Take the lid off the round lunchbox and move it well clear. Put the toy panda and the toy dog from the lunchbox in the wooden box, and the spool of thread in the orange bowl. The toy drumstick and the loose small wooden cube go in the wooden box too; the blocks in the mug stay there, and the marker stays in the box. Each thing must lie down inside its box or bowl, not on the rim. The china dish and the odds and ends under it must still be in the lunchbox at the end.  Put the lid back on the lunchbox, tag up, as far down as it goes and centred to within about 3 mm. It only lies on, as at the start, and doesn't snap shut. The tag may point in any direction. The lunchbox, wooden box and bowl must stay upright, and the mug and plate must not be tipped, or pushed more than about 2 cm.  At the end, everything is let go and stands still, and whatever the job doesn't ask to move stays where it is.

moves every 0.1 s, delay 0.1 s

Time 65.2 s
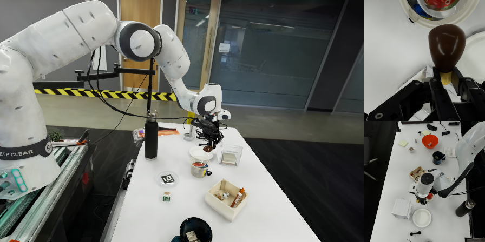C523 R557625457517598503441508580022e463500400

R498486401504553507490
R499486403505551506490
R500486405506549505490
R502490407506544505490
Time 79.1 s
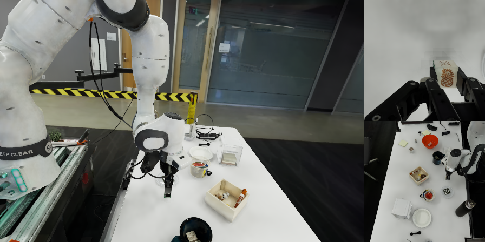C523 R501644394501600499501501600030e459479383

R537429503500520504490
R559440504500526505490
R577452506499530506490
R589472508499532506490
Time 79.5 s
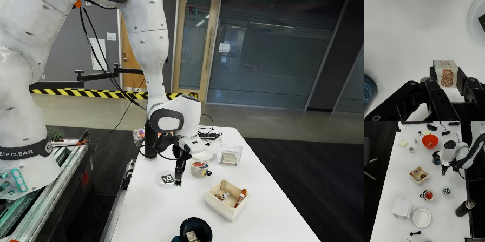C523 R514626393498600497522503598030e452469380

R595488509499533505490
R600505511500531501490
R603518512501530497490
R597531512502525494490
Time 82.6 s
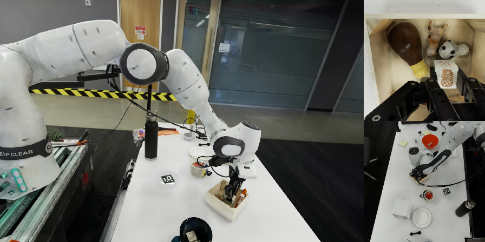C523 R571649395500600499571500571030e473516383

R501500499500500500509
R500500499500500500509
hold
R499497499
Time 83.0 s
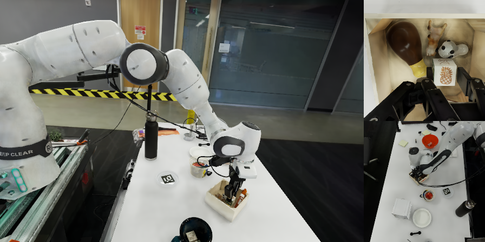C523 R571649395500600500571500571038e473516383

R498495499
R496489499
R495482500
R493471500
R490462501
R483451503500498500500
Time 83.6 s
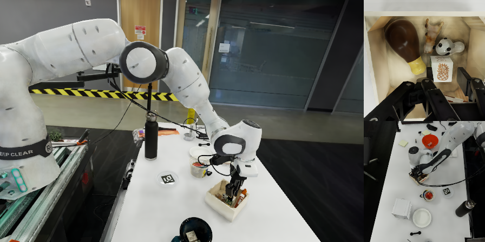C523 R572646396501600500571499571038e473514383

R476444505500496499500
R458444515499488498500
R443447524499481496500
R422458534498471495500
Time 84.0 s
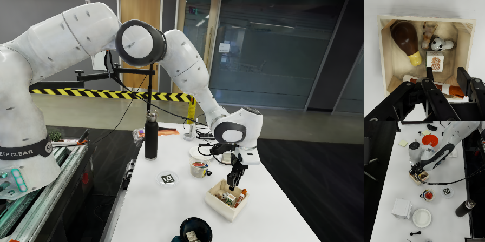C523 R570633399503600501566497575038e470502384

R407467540497465493500
R396477541497458492500
R392482540497454491500
R391485538497452492500
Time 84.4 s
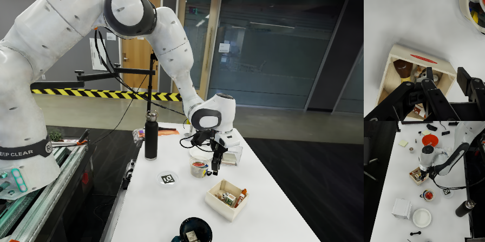C523 R550627413509600503535494594038e461485388

R394485537497452493500
R398488537497454496500
R402491539496457498500
R414500536496463501500
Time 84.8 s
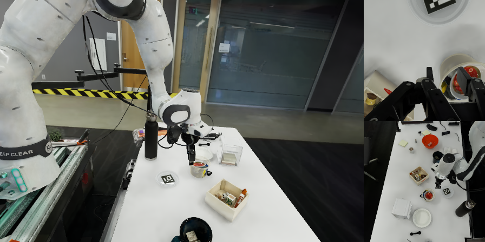C523 R521627428512599505487496599038e453475391

R426508533496468502500
R446517523497478503500
R462523513497486502500
R478525504498492502500
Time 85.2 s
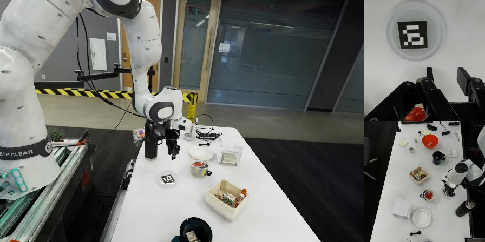C523 R501631439507600504459499591038e448473397

R488526499498495501500
R496520499499497500500
R500514500
R498508498
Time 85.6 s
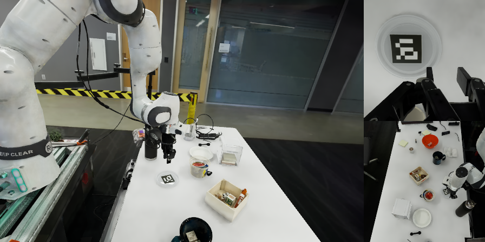C523 R496638439503600502456499590038e450477399

R495503496500498498500
R495500496500498498500
R496499496500498497500
R496499496500498497500
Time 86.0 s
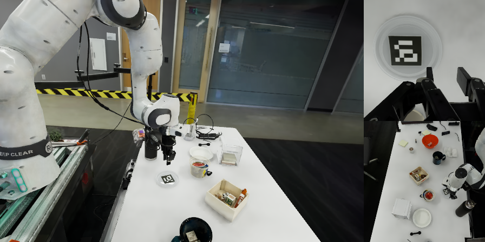C523 R496639439503600502455499590038e451479400

R496499496500498497500
R495499496500498498500
R495499496
R495499497
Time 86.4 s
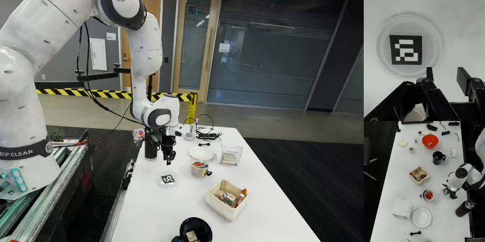C523 R496639439503600502454500589038e451479400

R496498498
R498497499
R499497500
R500496500
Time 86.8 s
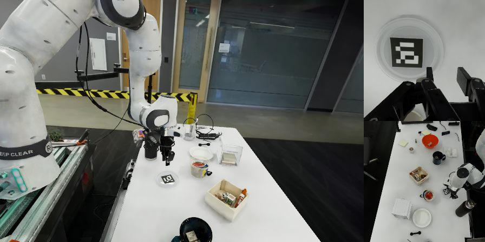C523 R495640438504600502453500588038e450479401

R500496500
R500496500
R500497499
R499498499
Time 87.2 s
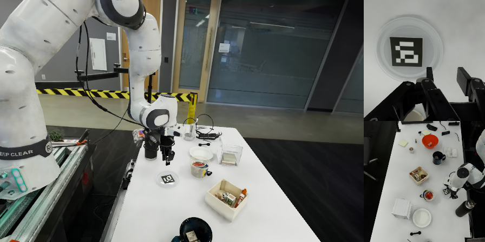C523 R495639438505600503454500589038e450478401

hold
hold
hold
hold
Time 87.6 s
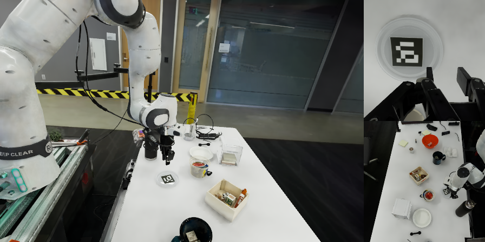C523 R495639438505600503454500589038e450478400

hold
R499505500500500501488
R499509500499500501488
R498520500498500502490
R497531500498500503500
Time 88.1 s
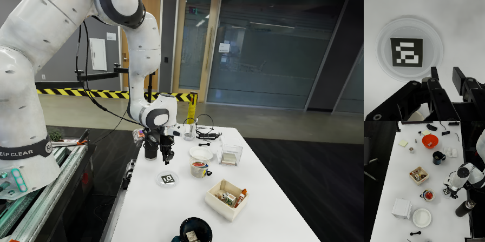C523 R495639438505600502454500589026e450478401

R497538500497500504500
R501541502498500503500
R503537504498500503500
R505533505
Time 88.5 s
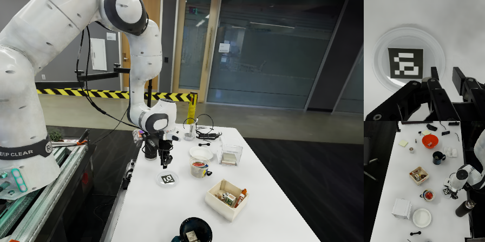C523 R492646436502600500454500589026e452482402

R506526505
R505520505
R503515503
R500512501
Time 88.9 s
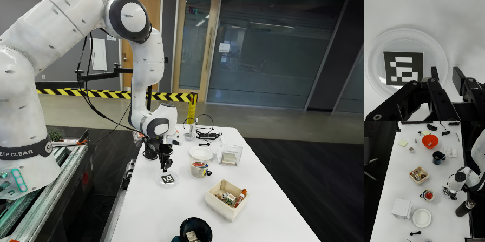C523 R493651437501600500454501589026e454487404

R500511501
R500510501
R500510501
R501510501
R501510501
R501509501
R502509502
R503507503
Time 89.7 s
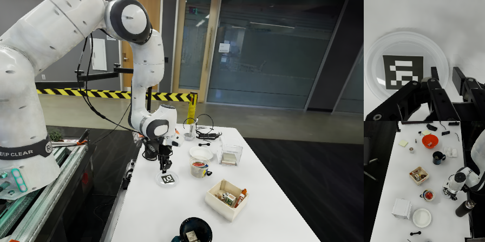C523 R492652436500600499454501589026e455488404

R503504503
R502502502
hold
hold
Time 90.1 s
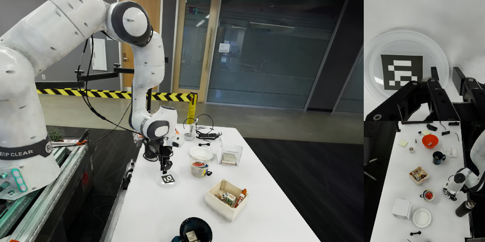C523 R493653437500600499454501589026e455489404

hold
hold
R500501500500500500474
R500501500500500500474
R499501500500500500477
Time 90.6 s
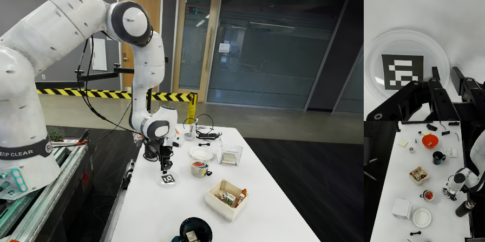C523 R493653437500600499454501589018e455489404

R497501500500500500487
R497501500500500500489
R497501500500500500489
R497501500500500501489
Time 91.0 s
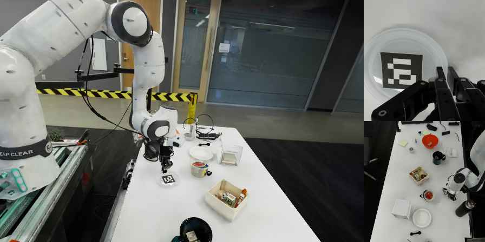C523 R493653437501600499453501589011e455489405

R497501500
R497501500
R497501500
R497501500
R497501500
R497501500
R497501500
R497501500
R497501500
R497501500
R498501500
R498501500
R497499500
R497496499
R496490499501501500490
R495483498
R495471498502500499490
R496460498502500498490
R499444500503500497490
R501432501503500496490
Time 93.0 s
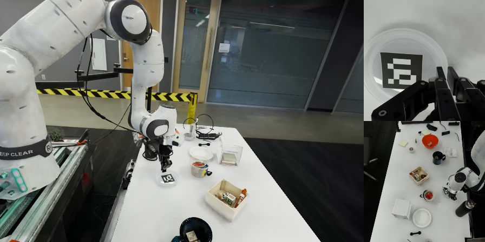C523 R493651437502600500454501589011e454487404

R514430506502500498490
R525433510
R546446517499500502490
R566458524498500504490
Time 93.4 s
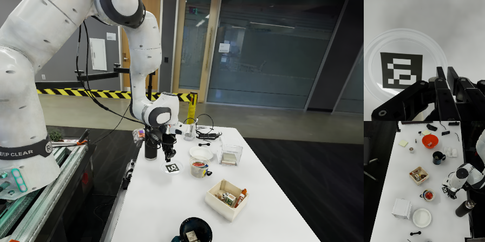C523 R498636440505600502454501589011e450478400

R575474527498500505490
R577486530498499505490
R566499527500499504490
R556507525501498502490
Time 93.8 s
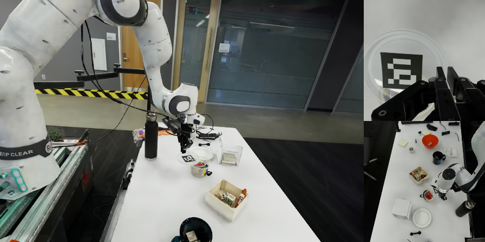C523 R518627448503600499455502589011e452480398

R542511520
R533509515502498501490
R523505510
R516500506
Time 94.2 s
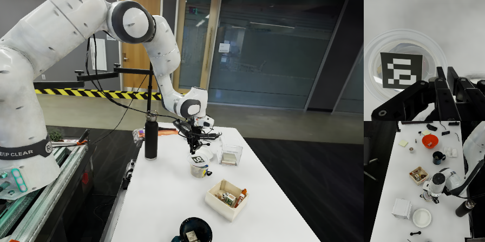C523 R530633453504600499455502589011e458490401

R509495502
R505491500
R504489500
R504489499
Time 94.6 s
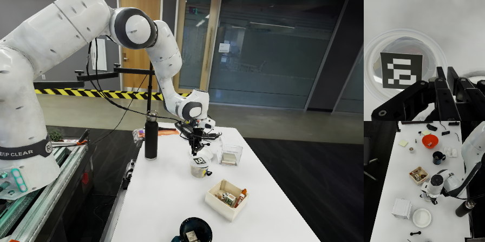C523 R532635454504600500455502589011e459493401

R504489499
R504489499
R504489499
R503490499
R502491499
R499493500
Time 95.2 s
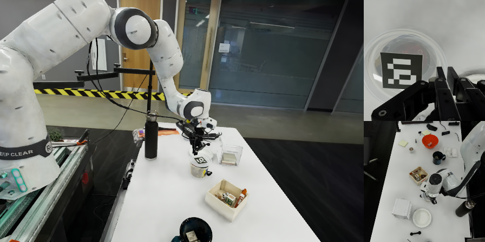C523 R533633454503600501454501589011e460493400

R498495500
R497496500
R497497499
R498498498
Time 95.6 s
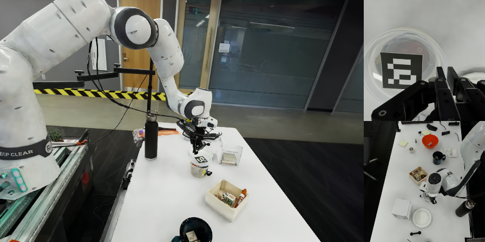C523 R533632454502600501453500589011e460492400

R498499498
R497500498
R498500498
R498500498
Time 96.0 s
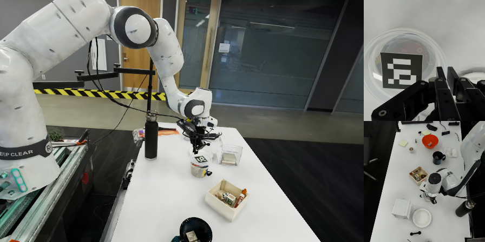C523 R533632454502600501453500589011e460492400

hold
hold
hold
hold
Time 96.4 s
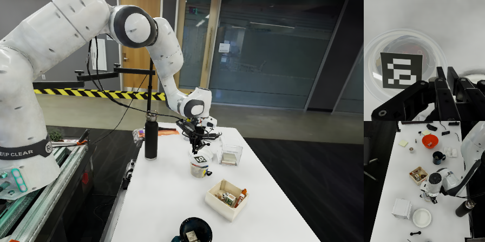C523 R532632454501600501453500588011e459492400

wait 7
R501503501
R501506501
R501510500
R501513500499501501490
R502515501
